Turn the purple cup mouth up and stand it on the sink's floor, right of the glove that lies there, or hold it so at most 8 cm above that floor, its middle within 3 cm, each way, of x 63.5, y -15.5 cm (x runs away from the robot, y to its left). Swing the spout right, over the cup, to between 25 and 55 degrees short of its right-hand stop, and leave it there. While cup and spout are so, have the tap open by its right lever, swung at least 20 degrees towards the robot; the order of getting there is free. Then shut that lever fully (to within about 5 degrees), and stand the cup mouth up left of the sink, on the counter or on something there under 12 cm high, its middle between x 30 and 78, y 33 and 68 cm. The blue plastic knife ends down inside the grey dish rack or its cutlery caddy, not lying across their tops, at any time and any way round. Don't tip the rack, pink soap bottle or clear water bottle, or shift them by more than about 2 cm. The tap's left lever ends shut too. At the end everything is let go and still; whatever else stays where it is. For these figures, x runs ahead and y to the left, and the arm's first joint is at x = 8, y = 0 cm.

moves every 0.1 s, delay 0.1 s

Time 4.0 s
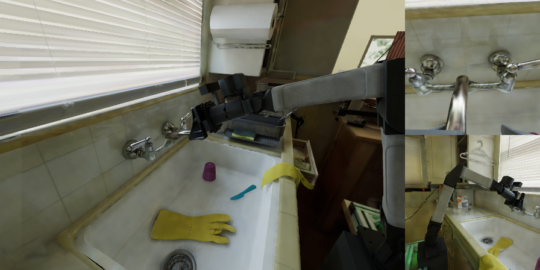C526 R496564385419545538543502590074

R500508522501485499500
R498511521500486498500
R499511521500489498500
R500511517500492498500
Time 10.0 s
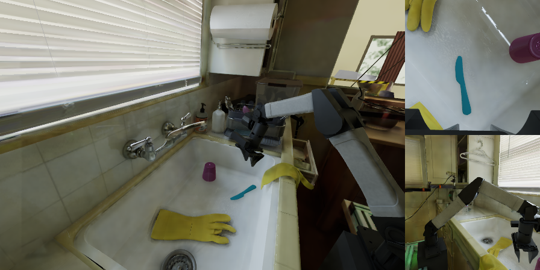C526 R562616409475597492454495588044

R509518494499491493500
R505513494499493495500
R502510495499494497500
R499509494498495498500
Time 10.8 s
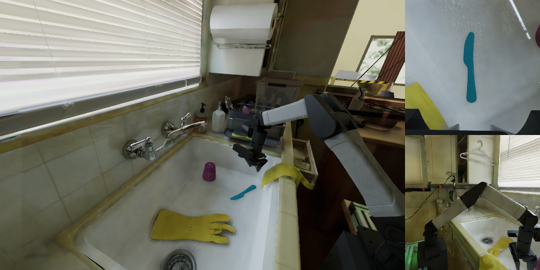C526 R569623411489599493444500583044

R497508491497497500500
R495505492497498501500
R493502492497498502500
R491501491497499502500
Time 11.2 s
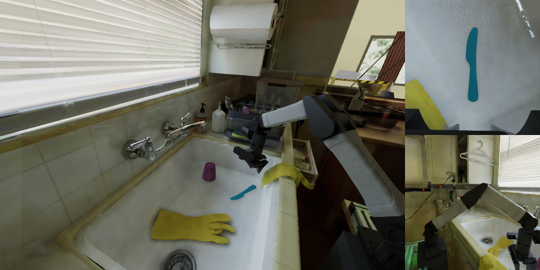C526 R570625411491599493443501582044

R491501491497499502500
R491501491497499503500
R490501491497499503500
R491501491497499502500
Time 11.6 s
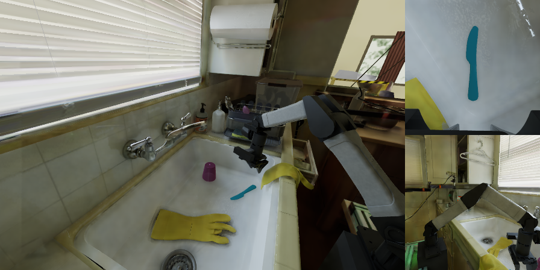C526 R570625411491599493443501582044

R493500492497500502500
R494500493497500502500
R495500494
R497500496
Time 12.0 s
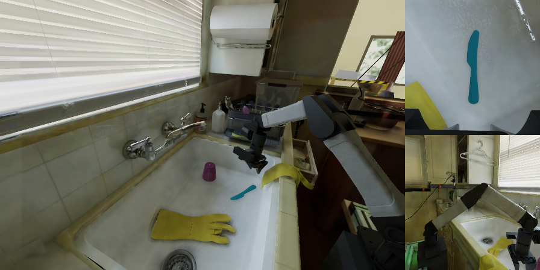C526 R569625409490599491442502581044

hold
hold
hold
hold
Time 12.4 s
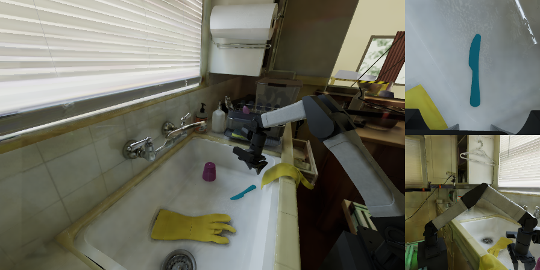C526 R568625408489599489442503582044

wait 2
R501499502
R500499502
R500499502
R500499502
R493511497
R486523493
R487524492
R484532488
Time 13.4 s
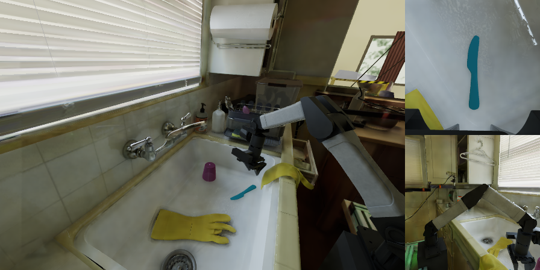C526 R566629407489599489442502581044

R484535488
R481537489
R486528493
R489526495
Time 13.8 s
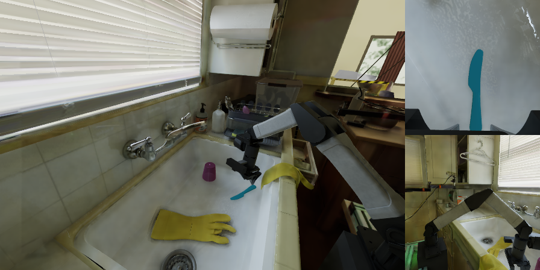C526 R561640402491599488441504581044

R492524499503501501500
R493524500503501501500
R497525499
R498522498
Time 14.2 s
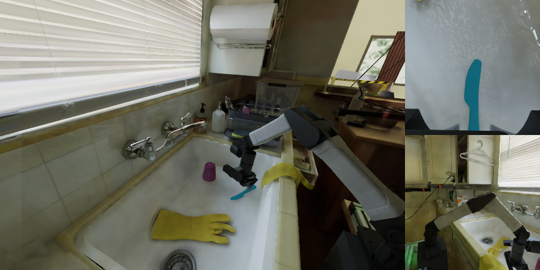C526 R559646402490599489442503582044

R499518499
R499512500
R499510500
R500510500
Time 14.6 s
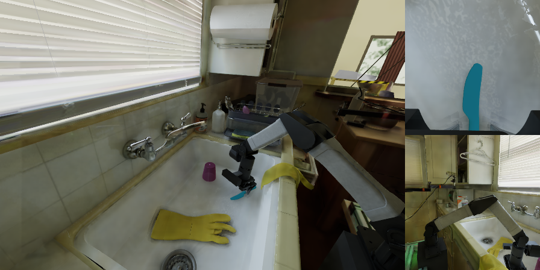C526 R558651402490599490442502582044

R500511499
R500512499
R500512499
R500512499
